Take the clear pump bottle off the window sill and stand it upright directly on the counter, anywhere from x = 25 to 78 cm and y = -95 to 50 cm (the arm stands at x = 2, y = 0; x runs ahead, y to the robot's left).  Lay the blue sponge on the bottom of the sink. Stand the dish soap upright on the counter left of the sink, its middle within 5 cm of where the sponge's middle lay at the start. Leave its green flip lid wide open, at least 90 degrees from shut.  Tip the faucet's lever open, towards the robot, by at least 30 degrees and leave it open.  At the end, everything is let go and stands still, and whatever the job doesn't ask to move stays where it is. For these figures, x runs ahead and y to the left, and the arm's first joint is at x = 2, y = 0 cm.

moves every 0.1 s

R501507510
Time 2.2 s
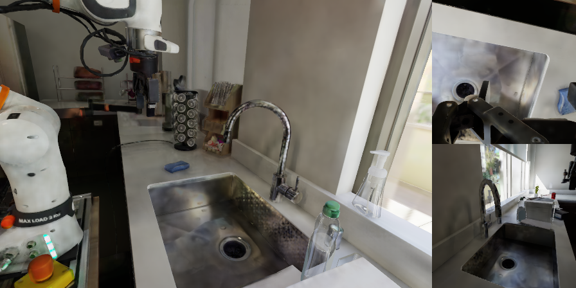C518 R450532408494599509442490581088e349472345

R502515521499499500500
R503528540
R504539556499499499500
R505549568498499499500
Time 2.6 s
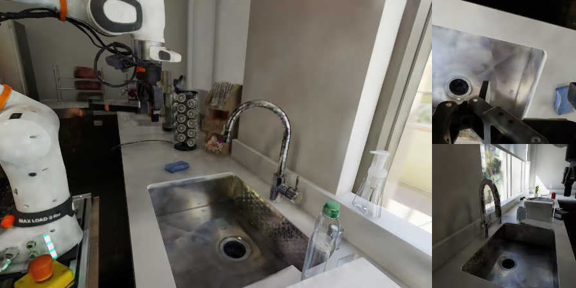C518 R451539418496600508440491579088e354468347

R506554573498499499500
R507556576498499500500
R507556577498499500500
R508556578498499501500
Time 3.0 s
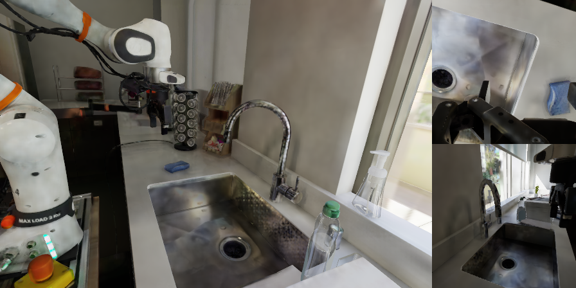C518 R453555438498600506437495577088e367460357

R508555580498499501500
R509553583498500501500
R509553585498500501500
R510554585498499501500
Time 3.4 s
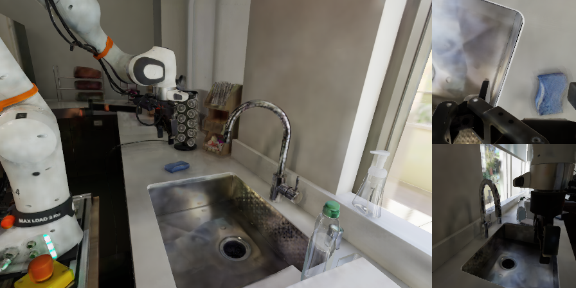C518 R454571460500600504435497576088e386454374

R512555585497499501500
R512553581498499501500
R512551578498500501500
R510542566499500501500
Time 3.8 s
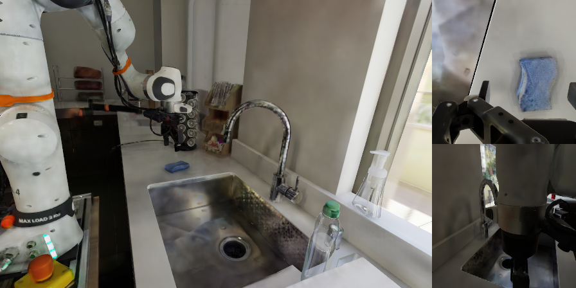C518 R456586480500600501433499574088e406457391

R509534556
R507520538
R506509524
R505501513
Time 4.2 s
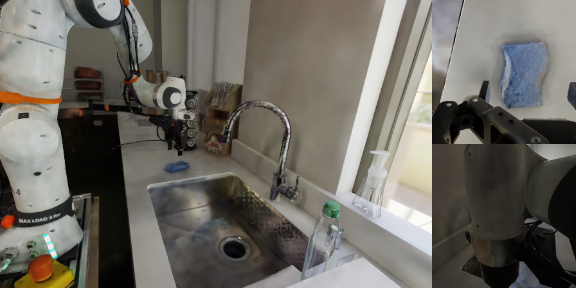C518 R457594490498600501432498574088e416462400

R505497507
R504496505
R502497503
hold
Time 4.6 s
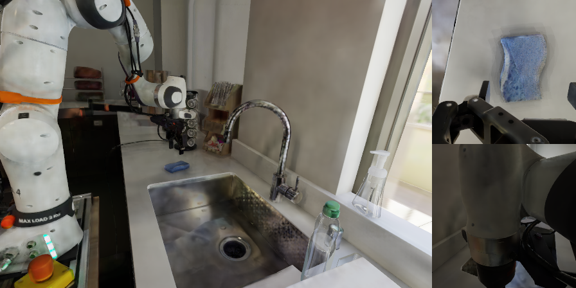C518 R458593492499600502433498574088e417462401

hold
hold
hold
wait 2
R501510500499501500500
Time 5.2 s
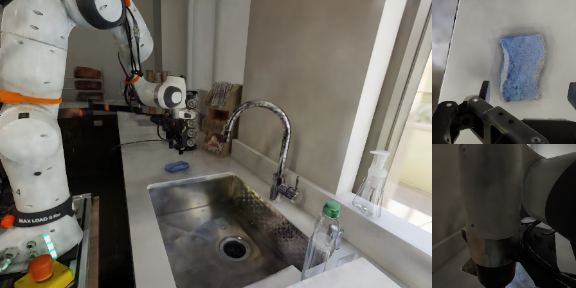C518 R458593492499600501433499575088e417463401

R502519501
R504532503499503500500
R506542506500503500500
R506544508501503500500
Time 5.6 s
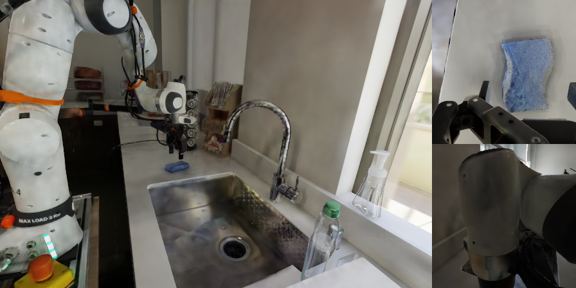C518 R458601491499600499435501576088e421465404

R505543508
R504536507
R504530507
R504519506
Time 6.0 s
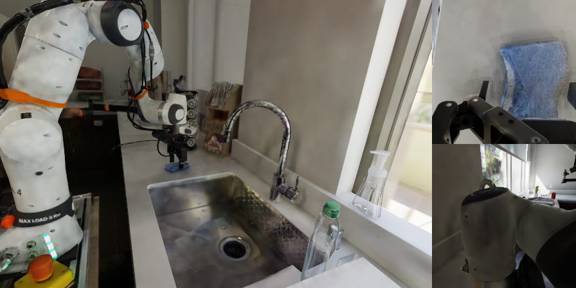C518 R458612491498600498436500577088e426470409

R504510506
R504503506
R504499505503500498500
R503499504502500498500
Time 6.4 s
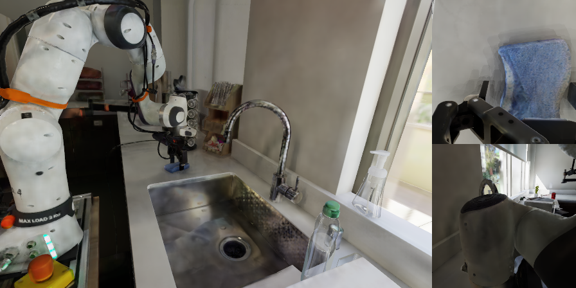C518 R459614492499600499436500577088e427471411

R503499503
R502499502
hold
hold
